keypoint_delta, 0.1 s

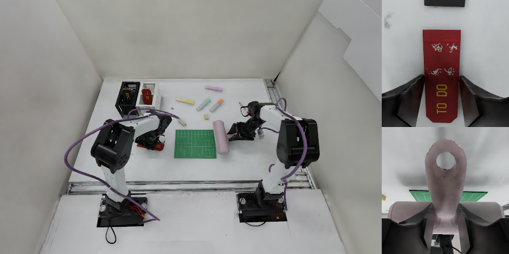R 212 796 427, -34 94 -3, 7 -1 -100, 29. L -218 833 407, -57 81 10, 21 2 98, 49. Camera 852, 0 85 52, 100 0 0

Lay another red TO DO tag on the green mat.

R500500500502499471498500530 L500483499502502493504502511
